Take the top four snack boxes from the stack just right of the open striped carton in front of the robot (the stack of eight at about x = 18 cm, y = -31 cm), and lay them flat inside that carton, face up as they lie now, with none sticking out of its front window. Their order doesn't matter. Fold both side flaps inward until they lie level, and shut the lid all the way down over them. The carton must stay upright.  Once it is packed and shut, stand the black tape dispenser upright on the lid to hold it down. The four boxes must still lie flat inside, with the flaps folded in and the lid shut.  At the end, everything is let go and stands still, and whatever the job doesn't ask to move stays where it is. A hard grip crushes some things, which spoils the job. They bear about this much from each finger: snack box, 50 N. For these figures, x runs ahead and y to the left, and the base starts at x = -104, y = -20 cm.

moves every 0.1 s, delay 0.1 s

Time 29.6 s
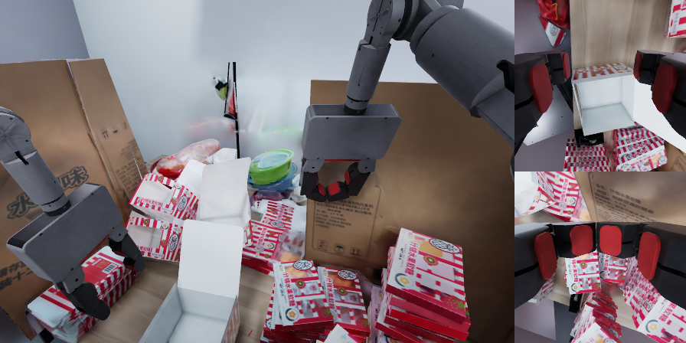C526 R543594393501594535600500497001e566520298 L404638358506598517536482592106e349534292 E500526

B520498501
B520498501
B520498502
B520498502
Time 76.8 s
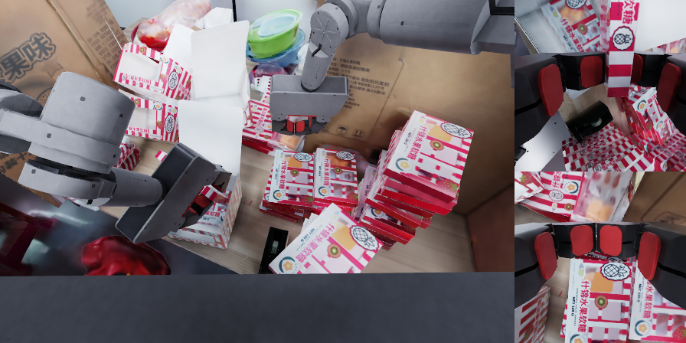C555 R532648395503592540600500491001e575527304 L467649333513588545564458564003e392537311 E500554

L505512501e504513503
L504511504e501514503
L504512506500499499498
L503511507
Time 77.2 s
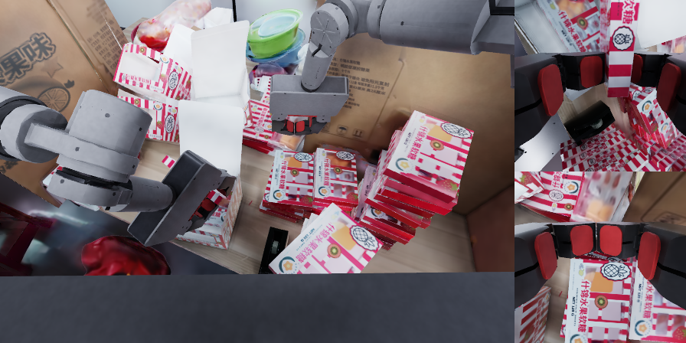C555 R532648395503592540600500491001e575527304 L469654333513589544564458565003e395542312 E500554

L503509506500499499498
L504509507499495497498
L504510507499492495498
L504510507500492495498
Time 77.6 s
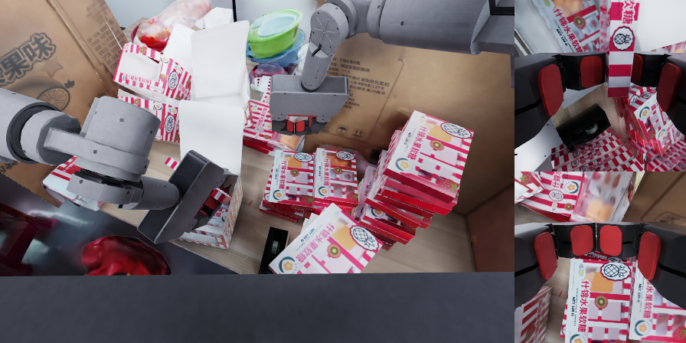C555 R532648395503592540600500491001e575527304 L471658337514588545559456568003e395546313 E500554

L505510508500491495498
L506510508499490495498
L505510507499491495498e501517501
L504510507500491495498e499518501
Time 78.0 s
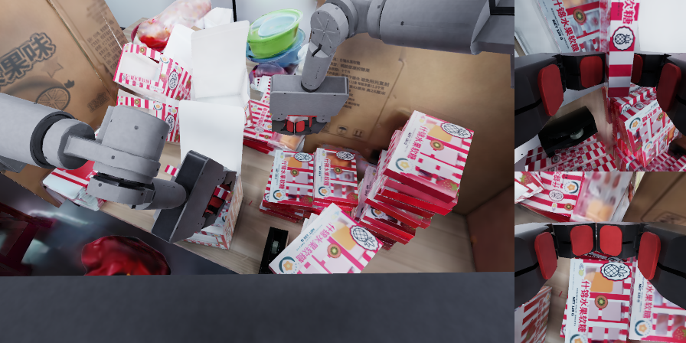C555 R532648395503592540600500491001e575527304 L473663340514588546546453576003e396550313 E500554

L505510507500491494498
L505510507499491495498
L503510506500494496498
L501509505500497498498
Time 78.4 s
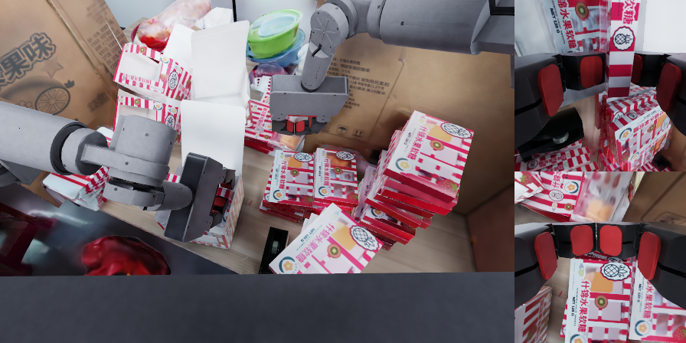C555 R532648395503592540600500491001e575527304 L474667343515587547532451581003e396557313 E500554

L500508504500498499498
L500507504501498498498
L500507503501498498498
L500504502
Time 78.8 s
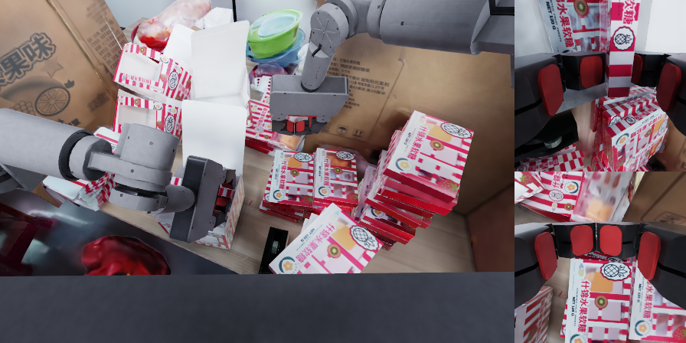C555 R532648395503592540600500491001e575527304 L475670345516586548528449581003e395560313 E500554

L500504502
L499505502
L499505502
L499504501
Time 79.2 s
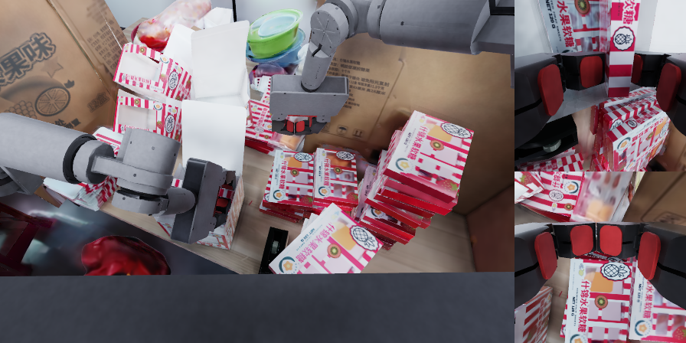C555 R532648395503592540600500491001e575527304 L475672345516586548527449582003e395561313 E500554

L499503502
L499503502
L499504501e499508499
L499503501e499508499
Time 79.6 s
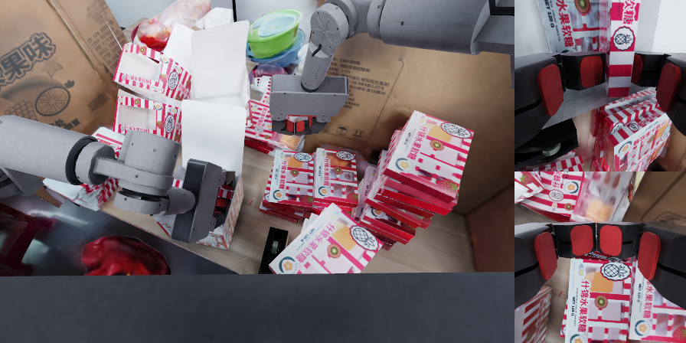C555 R532648395503592540600500491001e575527304 L475674346516586548528449582003e395562313 E500554

L499503501
L500503501
L500503501501500500498
L499503502
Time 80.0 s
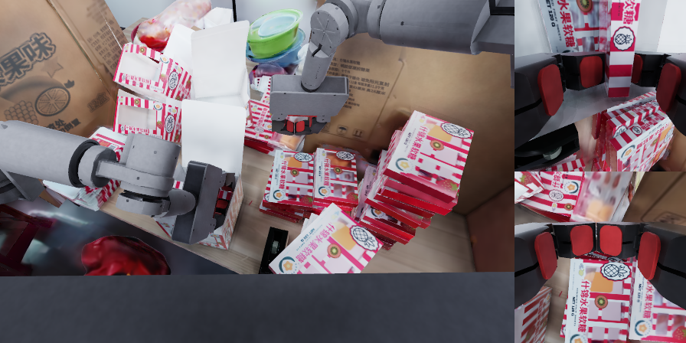C555 R532648395503592540600500491001e575527304 L474676346516586549527449582003e394565312 E500554

L499503502
L499503501
L499503501
L500502501
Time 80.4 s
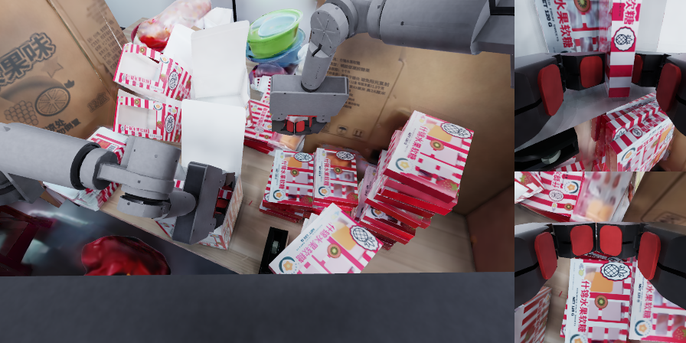C555 R532648395503592540600500491001e575527304 L474677347516586549528448581003e394565312 E500554

hold
hold
hold
hold
L498502494495498501540
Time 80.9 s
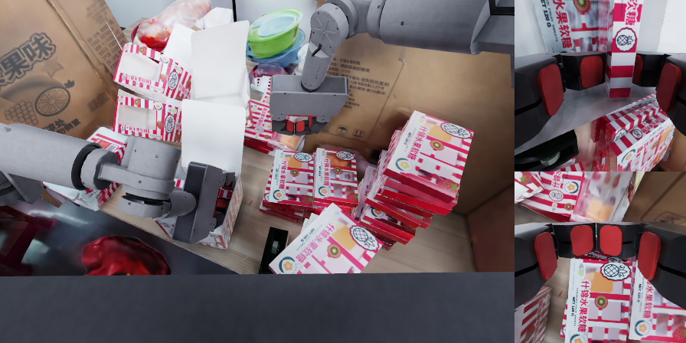C555 R532648395503592540600500491001e575527304 L474677347516586549528448581003e394565312 E500554

L497504489489497503540
L498504487488498504540
L499503489490499503540
L499503490491498502540
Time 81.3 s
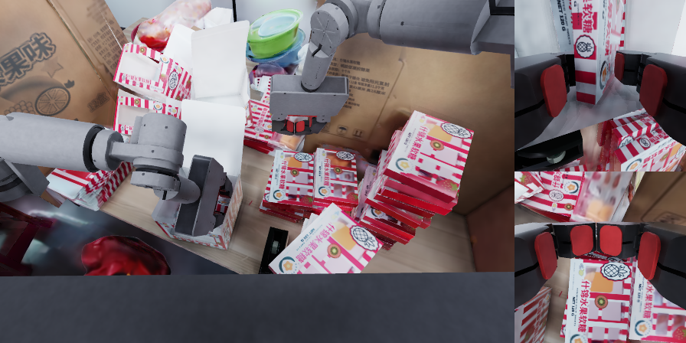C555 R532648395503592540600500491001e575527304 L472679344510592538527460588063e396563313 E500554

L499496493495499501528
L500488496499500501522
L500485499500501500507
L500485499
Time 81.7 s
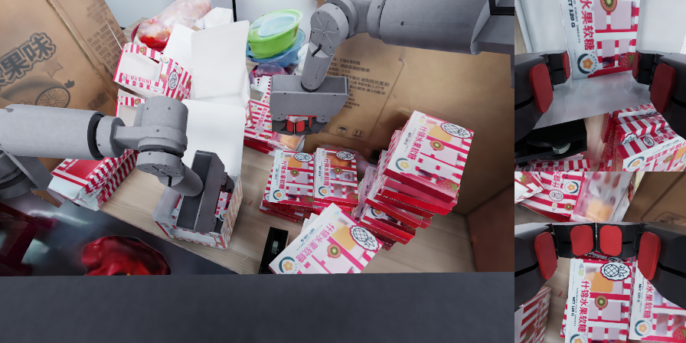C555 R532648395503592540600500491001e575527304 L472677341508594532527467590106e397562313 E500554

L499485499
L500485498
L500485498
L499486499
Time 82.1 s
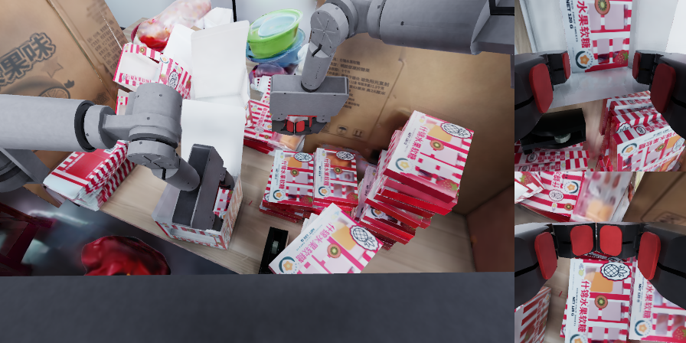C555 R532648395503592540600500491001e575527304 L472671341509594532527467590106e396558313 E500554

L499486499
L500485499
L500485499
L500485498
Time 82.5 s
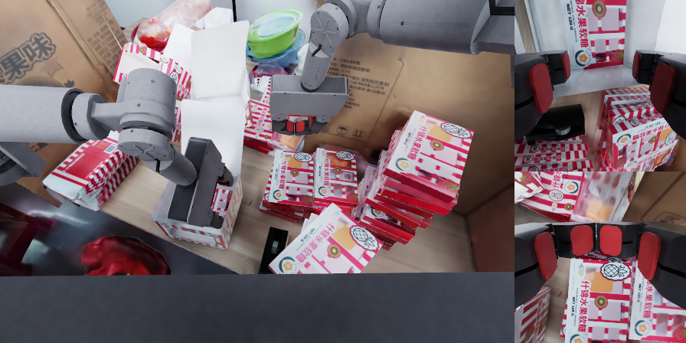C555 R532648395503592540600500491001e575527304 L472666340509594532527467590106e395555313 E500554

L500485499502500500500
L500485500504500500500
L500485501504500499500
L500485502503500499500
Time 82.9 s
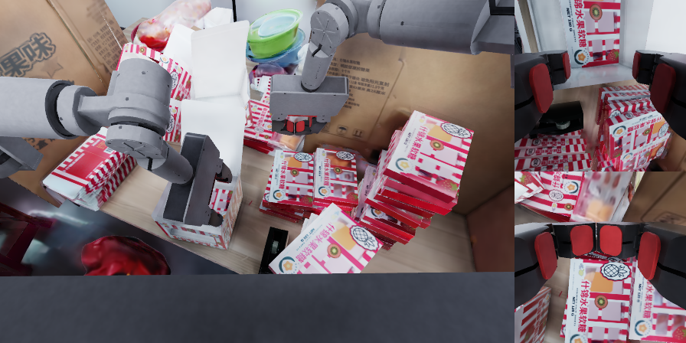C555 R532648395503592540600500491001e575527304 L472660339509593535527464589106e395552313 E500554

L500486501503500500500
L500487501503501500500
L501487501
L501485501
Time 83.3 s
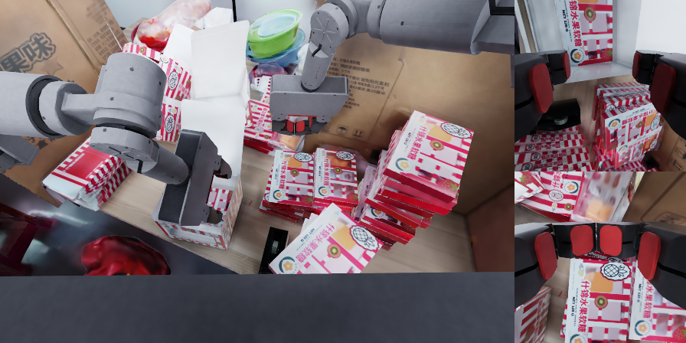C555 R532648395503592540600500491001e575527304 L472654340510592539527460588106e395549313 E500554

L500485500
L499488500
L500488500
L500486500
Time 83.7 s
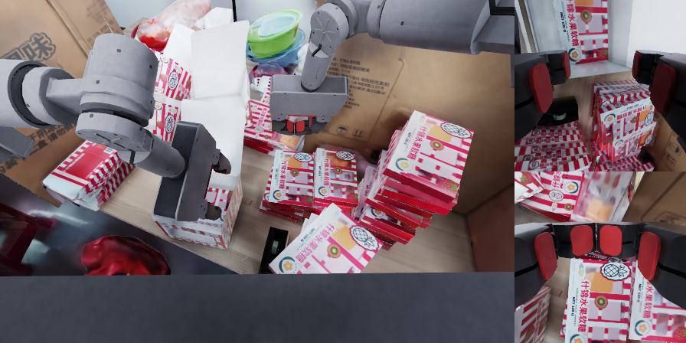C555 R532648395503592540600500491001e575527304 L472649340510592539526460588106e395546313 E500554

L500485500
L500488500
L500494500
hold
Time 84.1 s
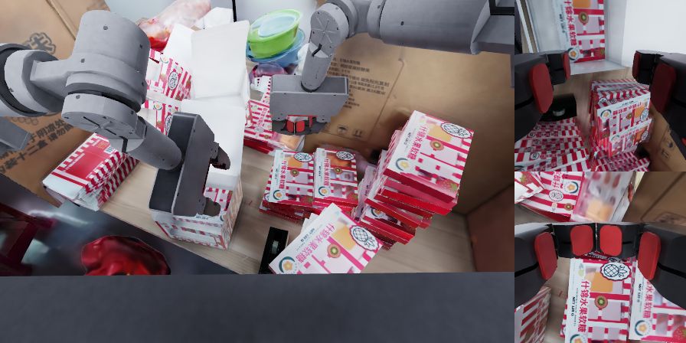C555 R532648395503592540600500491001e575527304 L472644340510591539526460588106e395543312 E500554

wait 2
Le500500500
L501500499500502501500e500500500
L501501499499504502500e501500500
L502502498498505502500e502500500
L503502497498507503500e503500500
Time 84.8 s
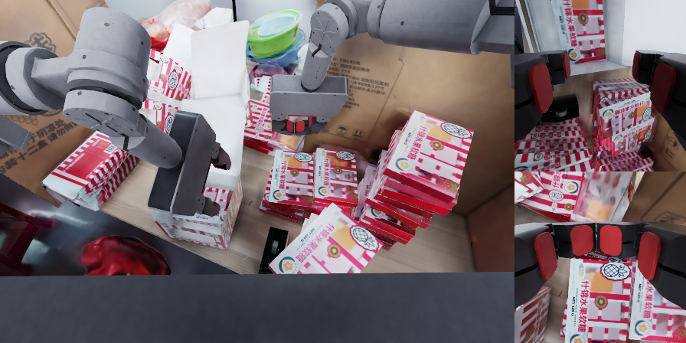C555 R532648395503592540600500491001e575527304 L472644340510592538531461587106e395543312 E500554

L504503496498509504500e505500500
L505504495497511505500e506501501
L505504494497512505500e506501501
L506504494496513505500e506501500
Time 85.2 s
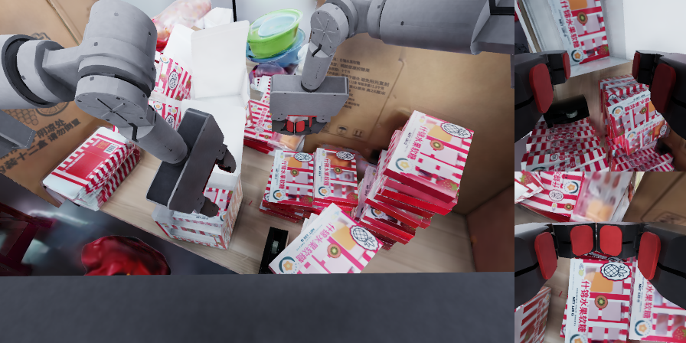C555 R532648395503592540600500491001e575527304 L474645339509594534544466583106e397543312 E500554

L507504494496515505500e507501500
L508504493496516505500e507501500
L509504492496517505500e508502500
L510503492495518504500e508502500
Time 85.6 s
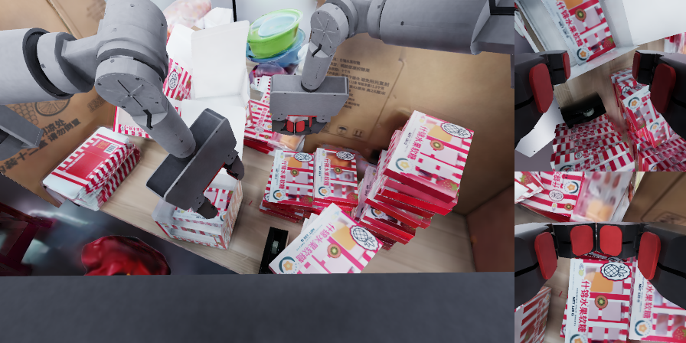C555 R532648395503592540600500491001e575527304 L476647336508596527564474572106e400543312 E500554

L511503492495518503500e507502500
L512502492496518503500e508501500
L513502492496519503500e510502500
L514502492495520502500e509502500
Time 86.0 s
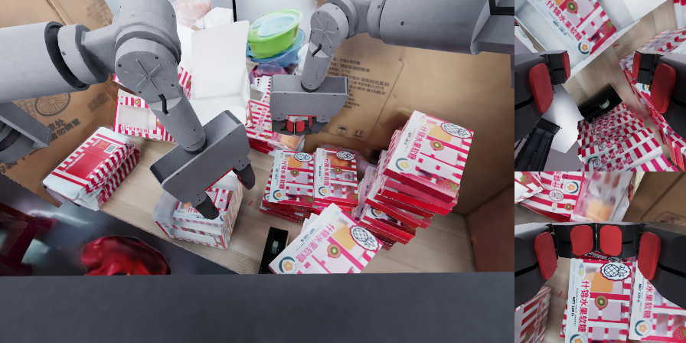C555 R532648395503592540600500491001e575527304 L481648333510598519582482554106e403544312 E500554

L514501492495520501500e508502500
L514500493496519500500e508502500
L515500493497519500500e508502500
L516499494497519499500e509501499
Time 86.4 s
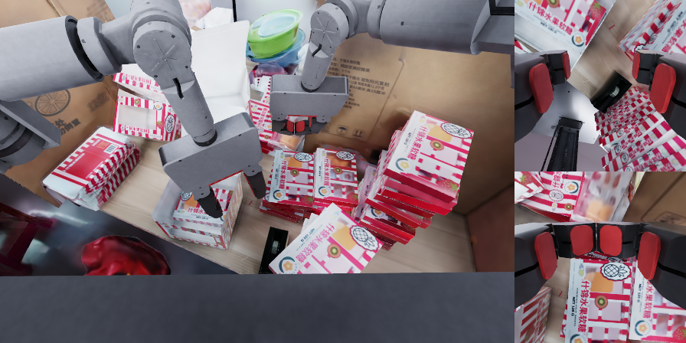C555 R532648395503592540600500491001e575527304 L486648331512599510595486529106e406545312 E500554

L515499494497519498500e508501499
L515498495498518498500e507502499
L515498496498516498500e509502499
L514498496498516498500e508501499
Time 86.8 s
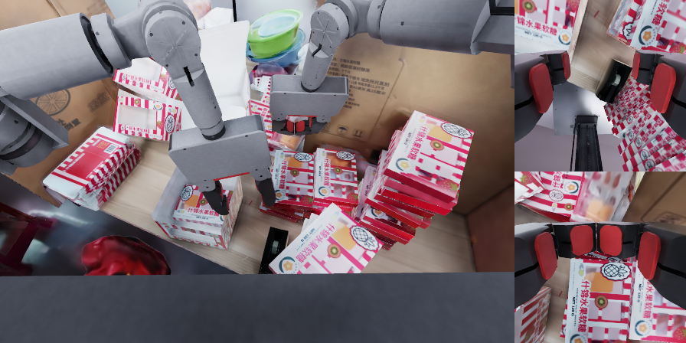C555 R532648395503592540600500491001e575527304 L492648329516599502599484503106e409546312 E500554

L513497496499515498500e507501499
L513497497499513497500e506501499
L512497498499512497500e504501499
L511497498500510497500e504501499
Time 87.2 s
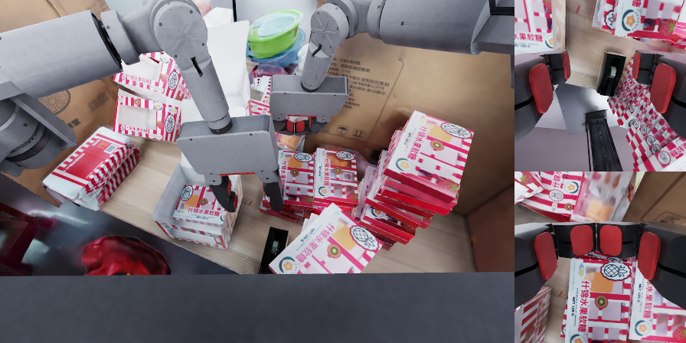C555 R532648395503592540600500491001e575527304 L498647328519598497597481483106e412547312 E500554

L509498498500509498500e504501500
L507498499500507498500e504500499
L505498499500505499500e502500500
L502499499500503500500e502500500
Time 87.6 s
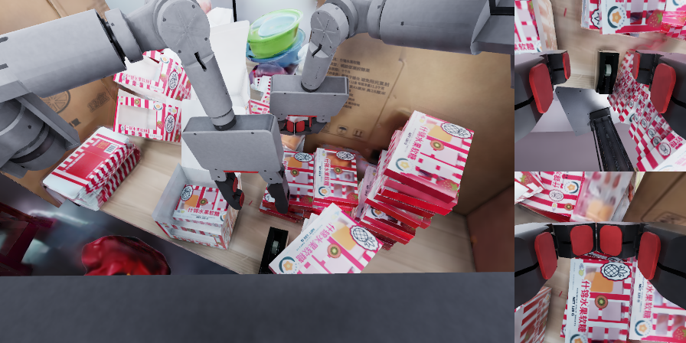C555 R532648395503592540600500491001e575527304 L501646327522597495594478473106e414547311 E500554

Le501500500
hold
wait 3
L502505499
L503511499
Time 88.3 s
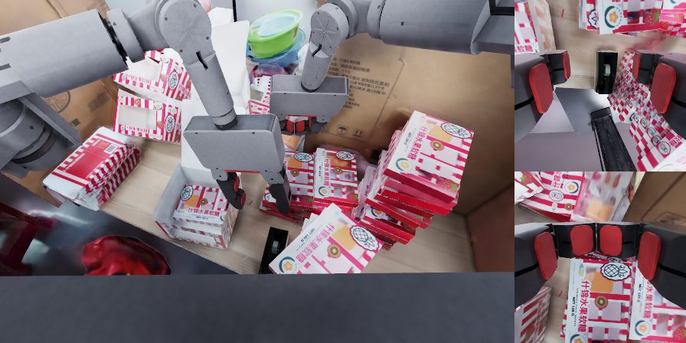C555 R532648395503592540600500491001e575527304 L502646327522597494593477471106e414547311 E500554

L502514498
L503514499
L503513498
L503513498
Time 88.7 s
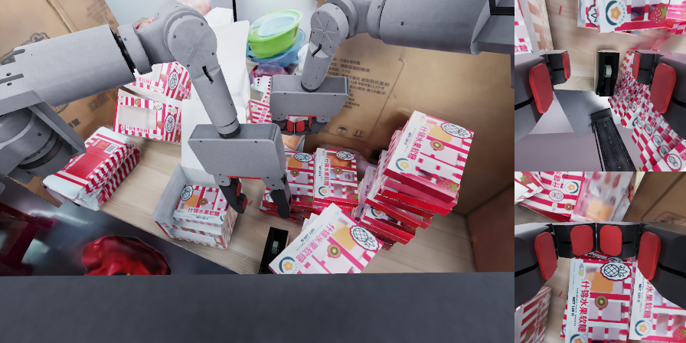C555 R532648395503592540600500491001e575527304 L503652326522597494593478471106e415550311 E500554

L504514499
L504514498
L503513498
L503513499
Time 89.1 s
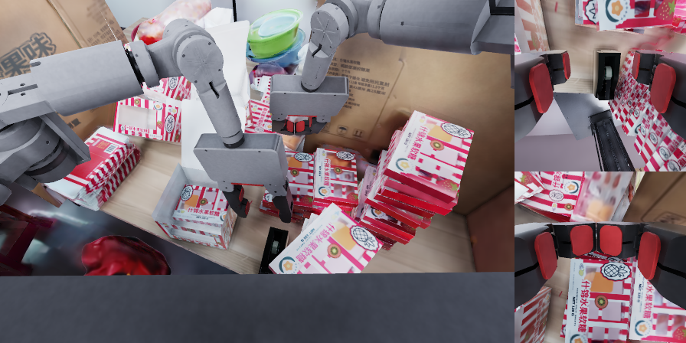C555 R532648395503592540600500491001e575527304 L504658326522597494593478471106e416553311 E500554

L503513498
L503513498e500501500
L503513499e501501500
L504513499
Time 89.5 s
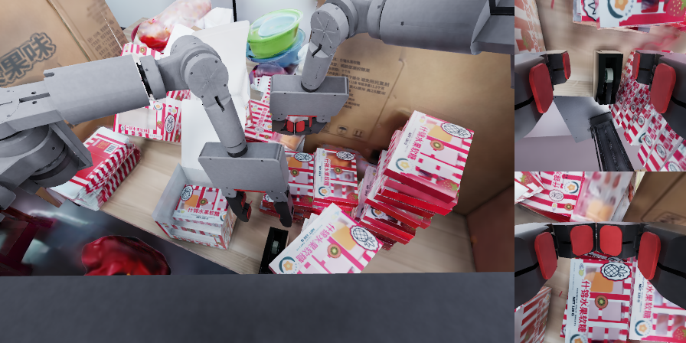C555 R532648395503592540600500491001e575527304 L505664325521598494593478471106e417556311 E500554

L504513499
L504513498
L502508499
L502507499
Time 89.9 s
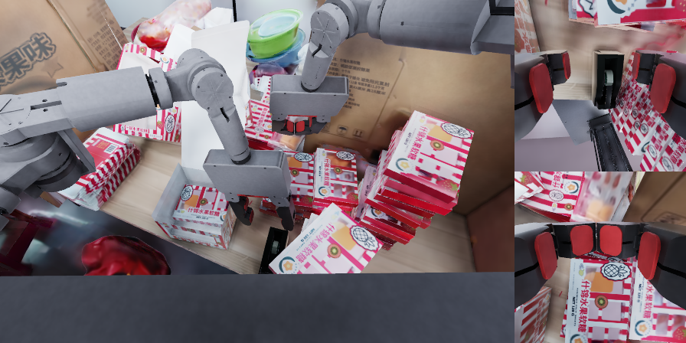C555 R532648395503592540600500491001e575527304 L507669324522597494593478471106e418558311 E500554

L503508499
L503509499
L503508499
L502507499
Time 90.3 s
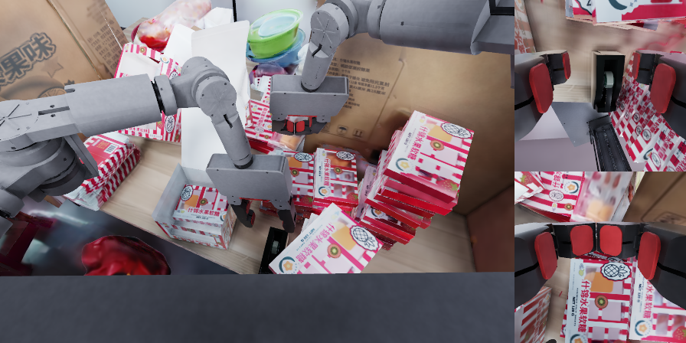C555 R532648395503592540600500491001e575527304 L508672324522597494593478471106e419560310 E500554

L502506499
L502505500
L502505500
L501505500e500497500
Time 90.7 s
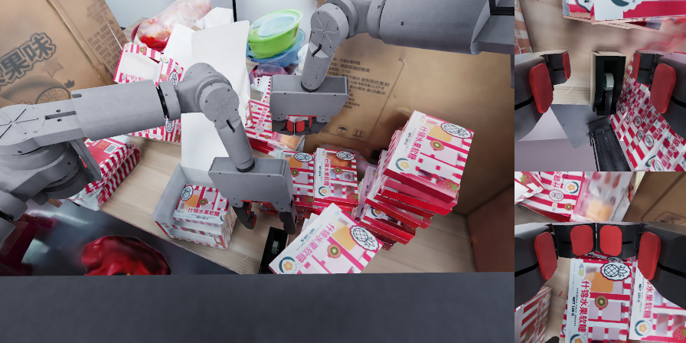C555 R532648395503592540600500491001e575527304 L509675324522597494593478471106e420561310 E500554

L501504499e500496500
L502503499
L502503500
L501503500
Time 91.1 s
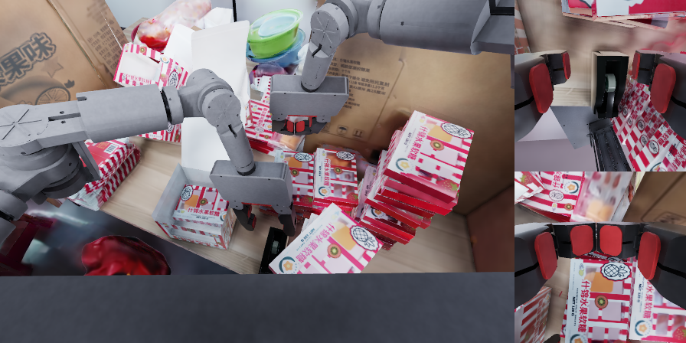C555 R532648395503592540600500491001e575527304 L509677324521598494593478471106e421561310 E500554

L501503499
L501503499
L501503499
L501503500
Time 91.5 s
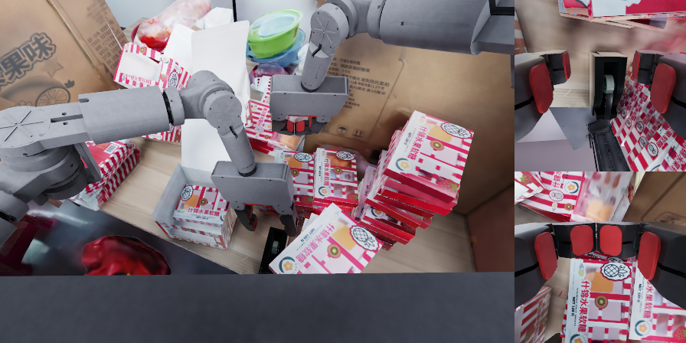C555 R532648395503592540600500491001e575527304 L510678324522597494593478471106e421562310 E500554

L501504500
L501504500
L501503499
L501502499
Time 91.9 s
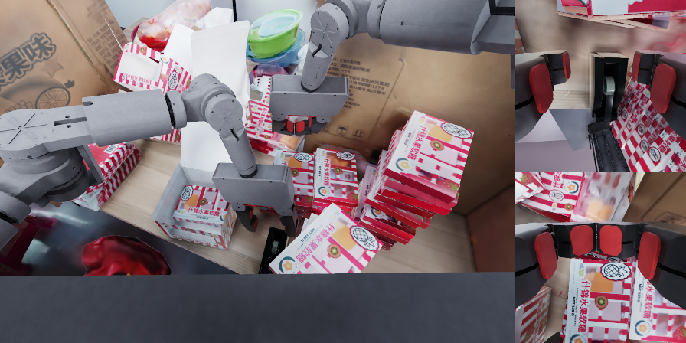C555 R532648395503592540600500491001e575527304 L510679324522597494593478471106e422563309 E500554

hold
hold
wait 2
L503505501
L504511501
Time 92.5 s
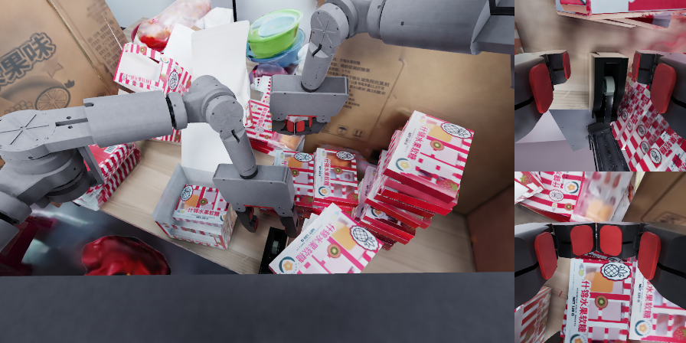C555 R532648395503592540600500491001e575527304 L510680324522597494593478471106e422563309 E500554

L505513500
L504510500
L504510499
L503513499
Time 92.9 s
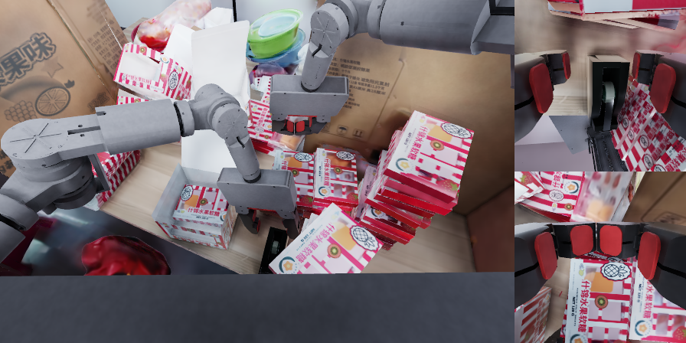C555 R532648395503592540600500491001e575527304 L512685324522597494593478471106e425566308 E500554

L503512499
L499508499500498500500
L497505498500497501500
L493503496500494502500
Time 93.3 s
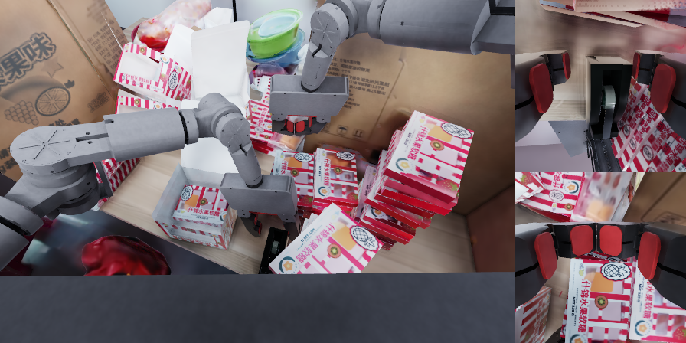C555 R532648395503592540600500491001e575527304 L513689323522597494593478472106e426568307 E500554

L489502496500492503500
L487501495500489504500
L487501494500487504500e498488503
L490501492500487503500
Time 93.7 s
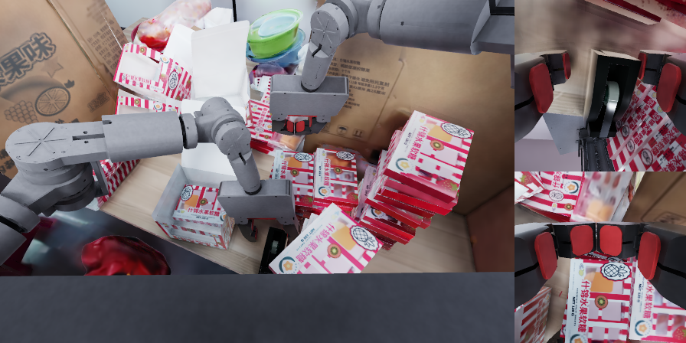C555 R532648395503592540600500491001e575527304 L510691321519598496597481483106e425567308 E500554

L492500492499486503500
L493499493499485503500
L493501491498486504500
L495501495499492502500
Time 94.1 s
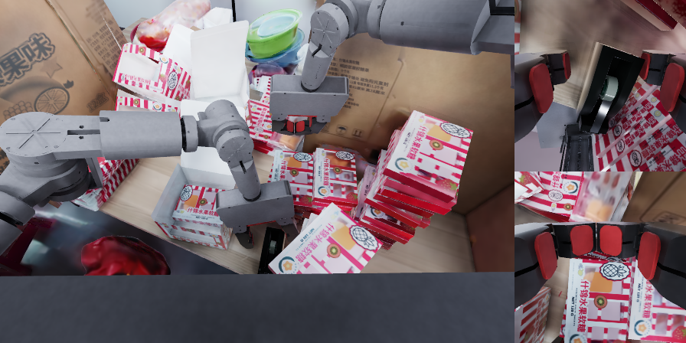C555 R532648395503592540600500491001e575527304 L507690318515599499599485507106e425563308 E500554

L495500495499492502500
L494500494499490503500
L495500494499491502500
L495500494499492502500
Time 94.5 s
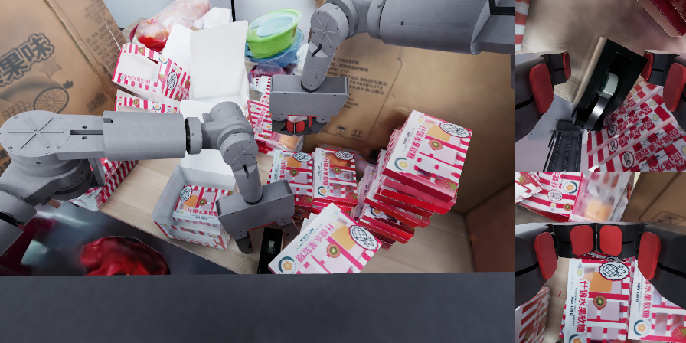C555 R532648395503592540600500491001e575527304 L505690316512599500597488520106e427562308 E500554

L494501494499492502500
L494501494499491502500
L496500496499494502500
L498500496500500501500
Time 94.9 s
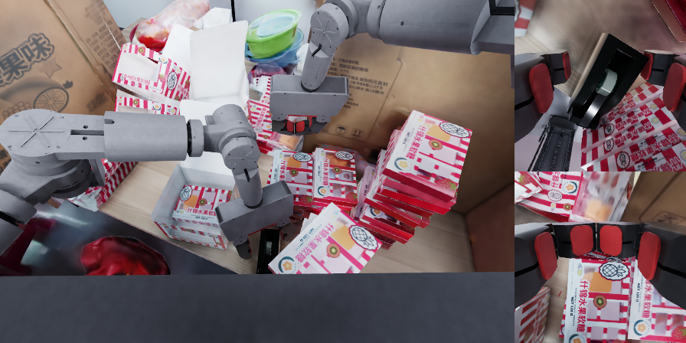C555 R532648395503592540600500491001e575527304 L504691315510600500595491531106e428561307 E500554

L500500495500503500500
L501500495500504499500
L501499496500504499500
L501499495500504500500
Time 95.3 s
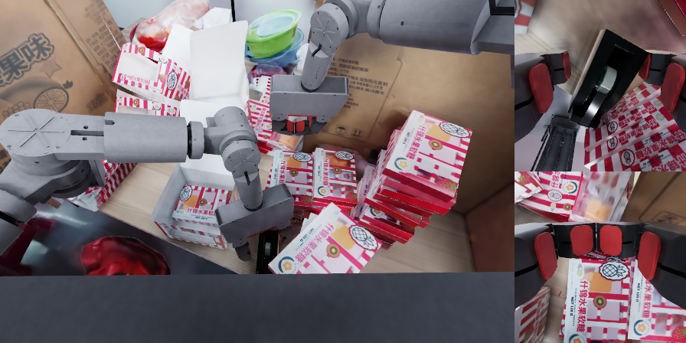C555 R532648395503592540600500491001e575527304 L504691313510599499596491528106e428561307 E500554

L501500496500503500500
L501500497500503499500
L501499496500504499500
L501499497500504499500
